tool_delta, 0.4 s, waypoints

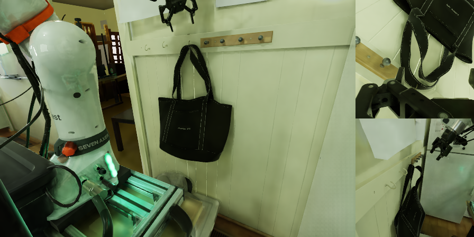R 27 -85 832, 23 88 41, -96 28 -6, 88. Camera 209, -2 37 93, 100 6 0

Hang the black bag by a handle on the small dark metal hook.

done
